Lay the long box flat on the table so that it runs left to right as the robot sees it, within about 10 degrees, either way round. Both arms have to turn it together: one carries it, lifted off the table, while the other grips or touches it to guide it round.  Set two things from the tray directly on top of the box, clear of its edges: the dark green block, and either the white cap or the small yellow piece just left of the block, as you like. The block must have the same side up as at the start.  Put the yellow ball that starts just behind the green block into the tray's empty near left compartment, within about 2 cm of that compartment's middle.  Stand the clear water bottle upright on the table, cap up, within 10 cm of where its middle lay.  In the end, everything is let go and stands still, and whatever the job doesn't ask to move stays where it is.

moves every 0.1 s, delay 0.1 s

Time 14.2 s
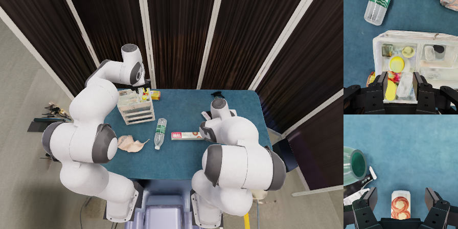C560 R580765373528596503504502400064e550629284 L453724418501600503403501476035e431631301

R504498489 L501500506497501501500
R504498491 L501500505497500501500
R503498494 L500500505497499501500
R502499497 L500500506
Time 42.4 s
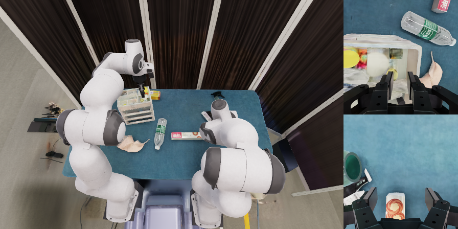C560 R581764371529596501503500400064e549629282 L455730415504596474523473406025e434637317

L506497500496502497506
L506495499496502497500
L505494499497502497500
L505495500498501497500
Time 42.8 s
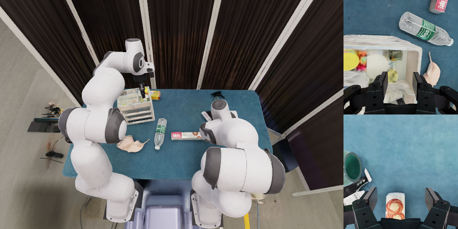C560 R581764371529596501503500400064e549629282 L456730415505596471522471407035e434638319

L503497500
hold
hold
hold
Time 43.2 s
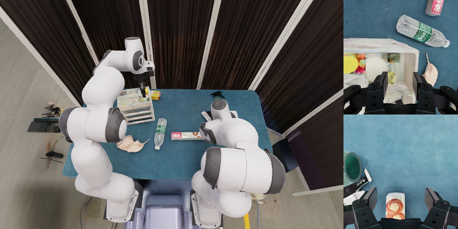C560 R581764371529596501503500400064e549629282 L457728415507595470521469407035e434638320

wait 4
L504509501502500501500
L509517502503500501500
L510524502504500501500
L510528502505500501500
L506527501505499502500
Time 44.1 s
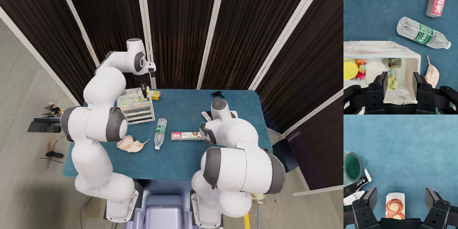C560 R581764371529596501503500400064e549629282 L459732416507595470519469407035e435639321

L504524499505499502500
L502519499504498502500
L501516499504498502500
L500514499504498502500
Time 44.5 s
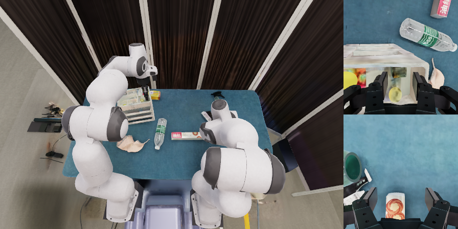C560 R581764371529596501503500400064e549629282 L460737416507596471519470406035e435639322

L500514500504498502500
L500514500503499502500
L501514500503499502500
L501512500503499502500
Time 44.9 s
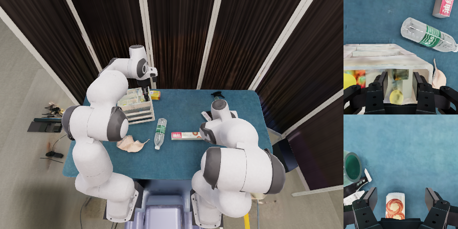C560 R581764371529596501503500400064e549629282 L460740416507596472519471406035e435639322

L501509500503499502500
L500507500503499502500
L500505500504499502500
L500505501504499502500
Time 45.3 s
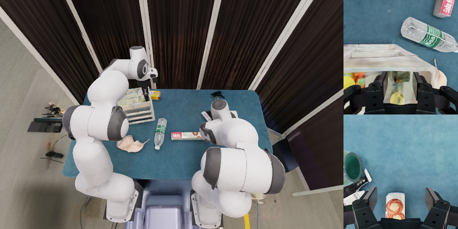C560 R581764371529596501503500400064e549629282 L460742415507596471519471406035e435640322

L500505500504499502500
L500504499503499502500
L499501498
L497499497
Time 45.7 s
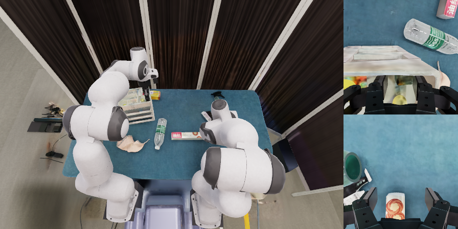C560 R581764371529596501503500400064e549629282 L461743416507596474520473406035e436640322

L497499497
L496499498
L497499499
L497500499
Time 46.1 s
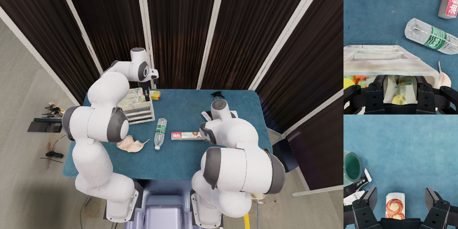C560 R581764371529596501503500400064e549629282 L461743416506597475521475406035e436639321

hold
hold
hold
hold
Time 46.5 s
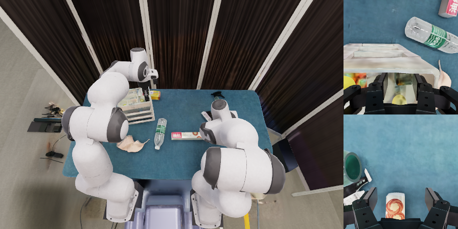C560 R581764371529596501503500400064e549629282 L460743416505597475521475406035e436639321

hold
L500500500499500500465
L500500500499500500465
L500500500499500500468
L501500500499500499477
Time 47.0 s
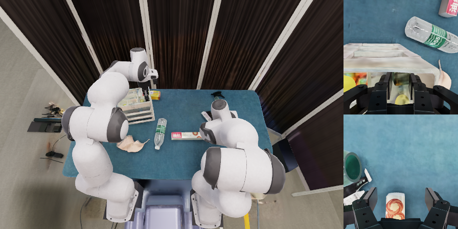C560 R581764371529596501503500400064e549629282 L460743416505597475521475406021e436639321

L501500500499500499480
L501500500499500499480
L501500500499500499480
hold
hold
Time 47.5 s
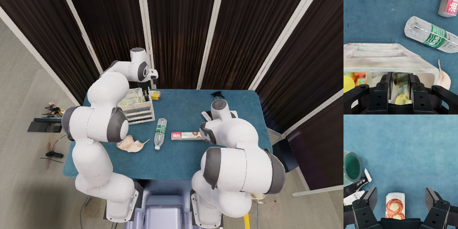C560 R581764371529596501503500400064e549629282 L460743415505597475521474406020e436639321

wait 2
L501499502
L501499502
L501499502
L502499502
L502500502
L502500502
L502500501
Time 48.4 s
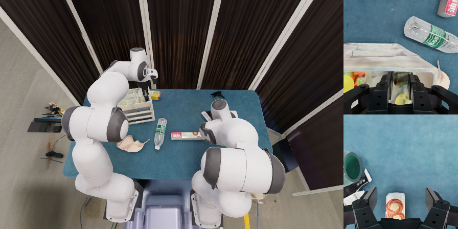C560 R581764371529596501503500400064e549629282 L460743415506596474521474406020e435639321

hold
hold
hold
L500491500
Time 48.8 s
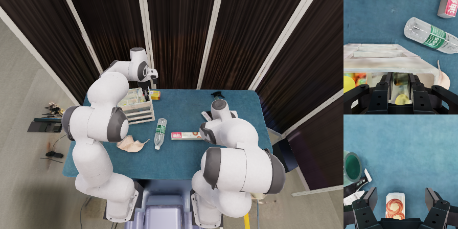C560 R581764371529596501503500400064e549629282 L460743416506596474521474406020e436639321

L500481500
L500465500
L500453499
L503449496
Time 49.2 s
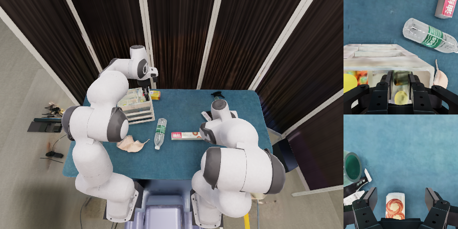C560 R581764371529596501503500400064e549629282 L460738416506596473520473406020e435639321

L507449492502501501490
L519463484502502501490
L530477476502502502490
L547499465502503502490
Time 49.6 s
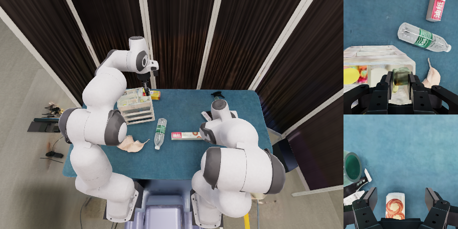C560 R581764371529596501503500400064e549629282 L463725415506596474517474405020e435637317

L559515456502502502490
L566531448502502502490
L567541447504502502490
L564547447505501502490
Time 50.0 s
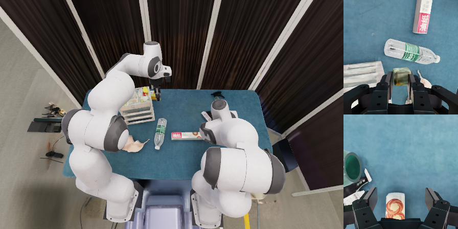C560 R581764371529596501503500400064e549629282 L482728405504596473511473405020e439636314

L560550448505501501490
L557552449505501501490
L555554451505501501490
L554557454505501501490
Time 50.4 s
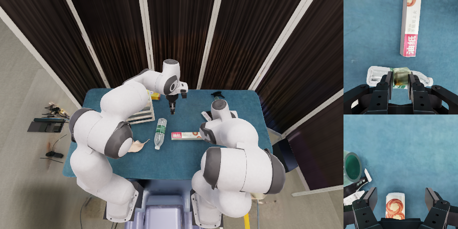C560 R581764371529596501503500400064e549629282 L502743390502597474506474404020e443636312

L554560457505501501490
L546559464505501500490
L539556470505501500490
L524546481504500501490
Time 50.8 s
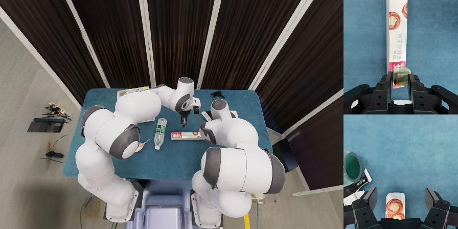C560 R581764371529596501503500400064e549629282 L519759377501597475502475403020e450639314

L513537490504499501490
L504523498505499501490
L499512502505499501490
L498505502506499501490
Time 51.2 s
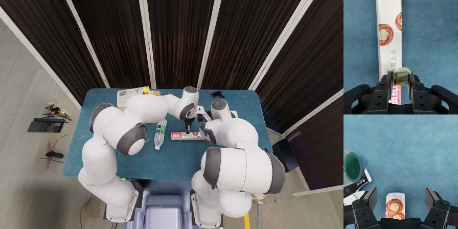C560 R581764371529596501503500400064e549629282 L525769372501597474501474403020e454642318

L497502502506499501490
L497501502506499501490
L497502501505499502490
L496501499504499502490
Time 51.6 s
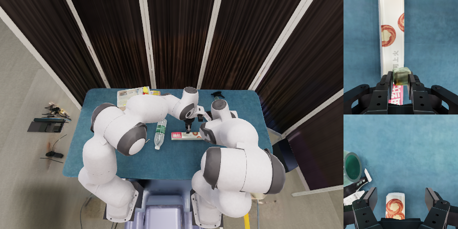C560 R581764371529596501503500400064e549629282 L525770373501597476501476403019e454642318

L497500498503499501490
L497499498
L497497499
L497497500
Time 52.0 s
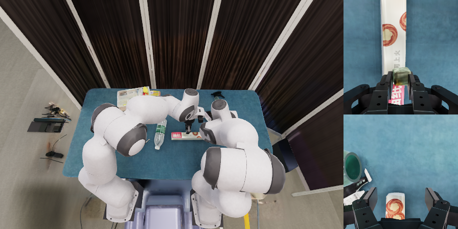C560 R581764371529596501503500400064e549629282 L525771373501598479502479402019e454642318

L498498501
hold
hold
hold
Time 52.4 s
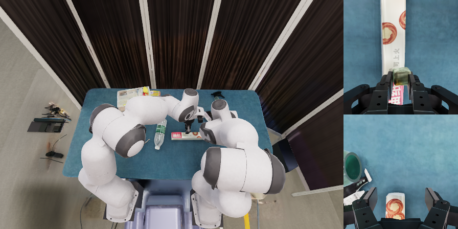C560 R581764371529596501503500400064e549629282 L524770373501598479502479402019e454641317

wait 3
L499513501
L497525502
L497532502
L499536502
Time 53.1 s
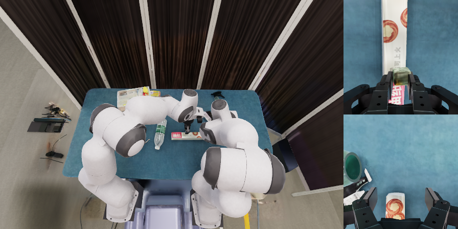C560 R581764371529596501503500400064e549629282 L523772373501598479503479402019e454642318

L501531502
L503525503
L503516503
L504509503
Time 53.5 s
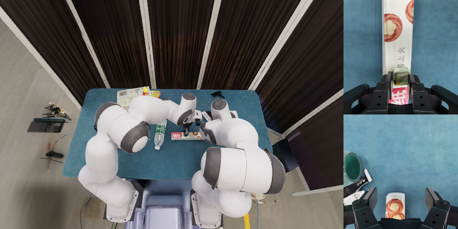C560 R581764371529596501503500400064e549629282 L522781373500598479504479402019e456645321

L504505504
L504503504
L504503504
L504503503
L503503503500502500514
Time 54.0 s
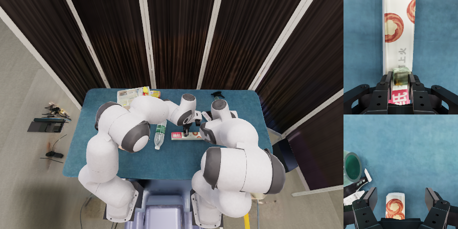C560 R581764371529596501503500400064e549629282 L522782373500598479503479402019e456645322

L503502503500502500512
L503502503500501500512
L502501502500501500505
hold
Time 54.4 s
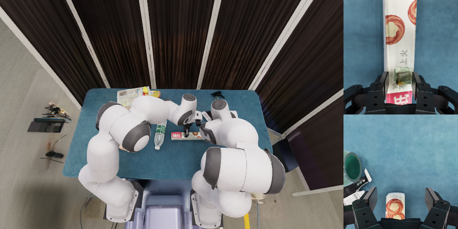C560 R581764371529596501503500400064e549629282 L523782373500598479502479402032e457646322

hold
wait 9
L499488499
L499477499
L497456500499499500500
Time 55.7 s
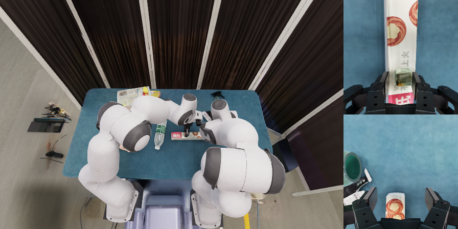C560 R581764371529596501503500400064e549629282 L524782374500598480502480402031e457646322

L494438500
L485420503497498500500
L476410505497496499500
L467407507496495498500
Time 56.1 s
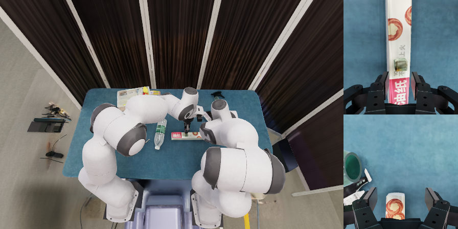C560 R581764371529596501503500400064e549629282 L522767376499598480502480402031e453641317

L460409509495495498500
L455415511495495498500
L452420513494496497500
L449427517494496497500
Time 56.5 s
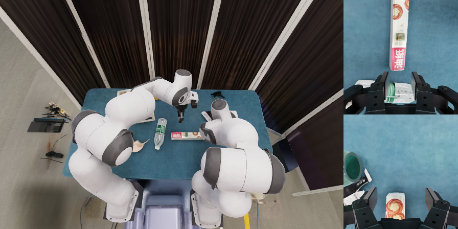C560 R581764371529596501503500400064e549629282 L510741381499598478506478403031e444634307

L446433519494495497500
L442443525493495496500
L438451529493495496500
L435467534493495496500
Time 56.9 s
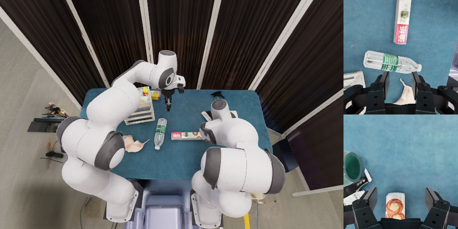C560 R581764371529596501503500400064e549629282 L494723388500597475510475404031e438632302

L433481538493495496500
L434502541492495497500
L436519544492495497500
L446534542492496497500
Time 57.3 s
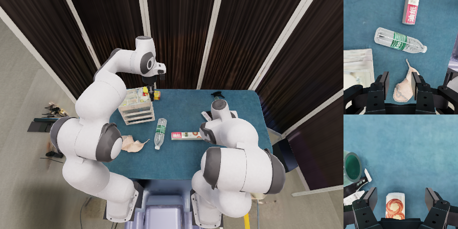C560 R581764371529596501503500400064e549629282 L469715401504596471516471406031e434633306

L455542538493497498500
L471538529493498498500
L482532524495498498500
L494518516497499498500
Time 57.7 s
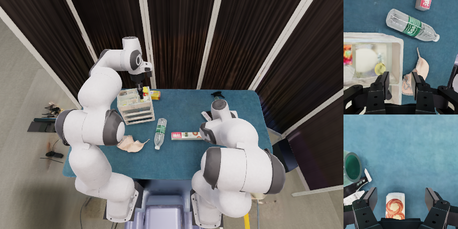C560 R581764371529596501503500400064e549629282 L453726410506593465520464409031e433637317

L501507511
L504500507
L504497504
L504497502
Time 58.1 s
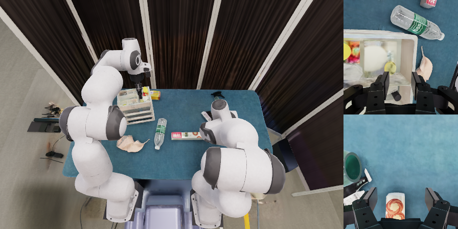C560 R581764371529596501503500400064e549629282 L451730413506593463521463409031e433639322

L504499501
L504499500
L504500500
L503500500
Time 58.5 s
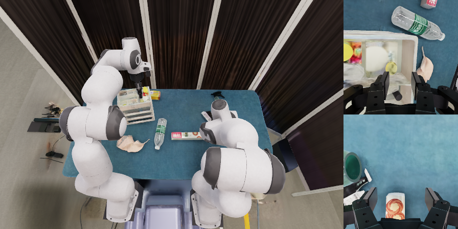C560 R581764371529596501503500400064e549629282 L452729414506593464520463409031e433639322

L502500500
hold
hold
hold
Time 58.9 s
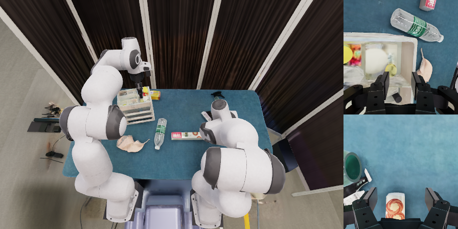C560 R581764371529596501503500400064e549629282 L452729414508593463520462410031e433640322

hold
hold
L497509501508500502500
L494518504515500503500
L494525502517500504500
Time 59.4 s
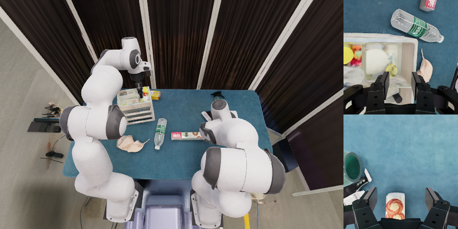C560 R581764371529596501503500400064e549629282 L452729414508593463520462409031e433640323

L493527494514501504500
L494522488510501504500
L495518487508502504500
L495514489507502504500
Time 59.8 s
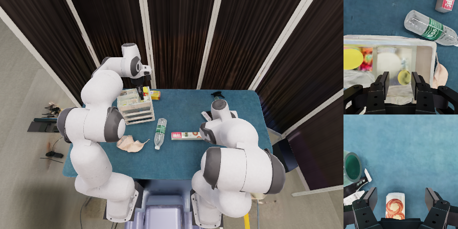C560 R581764371529596501503500400064e549629282 L452737416508596474521473406031e433638320

L495513491507502504500
L495512492507501504500
L495512493507501504500
L495508493506501504500
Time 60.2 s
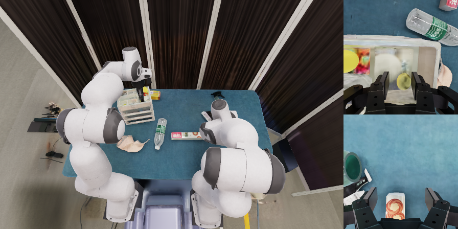C560 R581764371529596501503500400064e549629282 L452741415508597477521475405031e433637318

L495505493505501504500
L495502494504501504500
L495501494504501504500
L495501494504501504500
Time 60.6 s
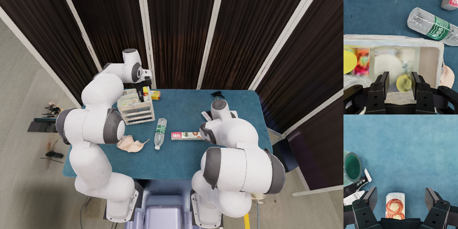C560 R581764371529596501503500400064e549629282 L452743415507597477521476405031e433637318

L495501494504501504500
L496501494504501503469
L497501494502500502469
L498501495501499501472
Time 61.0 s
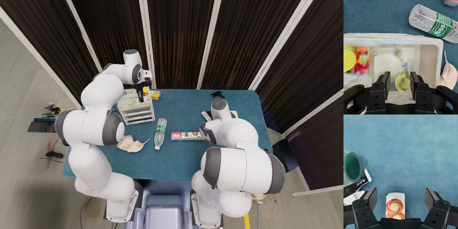C560 R581764371529596501503500400064e549629282 L452743414505598480519480404024e433636316

L498501498500499501480
L499501501500499500481
L499501502500499500481
L500501502
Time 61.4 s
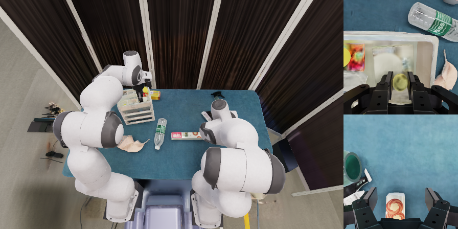C560 R581764371529596501503500400064e549629282 L451743413504598481520481404019e433636314

L501501502
L501501502
L501501502
L501501502
L501501502
L501501502
L501501502
L501501502
L501501502
L501501502
L501500502
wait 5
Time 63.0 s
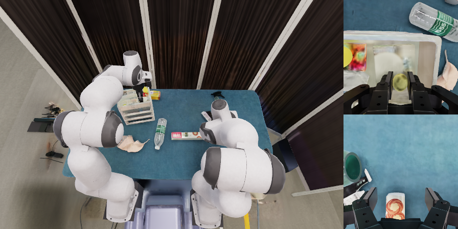C560 R581764371529596501503500400064e549629282 L451743414504598481521481404019e433636315

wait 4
L500490498
L500481498
L500465498
L500452496
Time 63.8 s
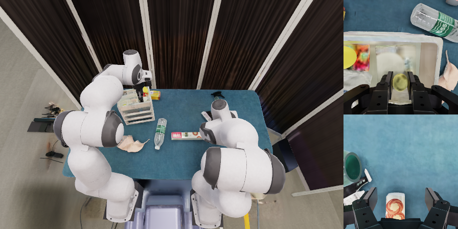C560 R581764371529596501503500400064e549629282 L451742414504598482521482404019e433636315

L503447491
L506447487501501500490
L518459476502502501490
L528471466502503501490
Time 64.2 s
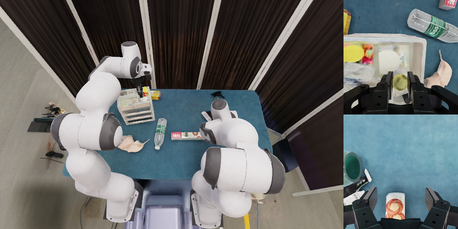C560 R581764371529596501503500400064e549629282 L452730415504598482520482404019e432635312

L545490451503504502490
L555506439503505502490
L561522434505505502490
L562533434506505502490
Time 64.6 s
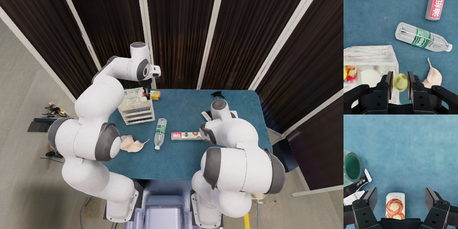C560 R581764371529596501503500400064e549629282 L467724405503599484516484403019e434632303

L559542437507505501490
L555548441507505501490
L552554446508504501490
L550557451508504500490
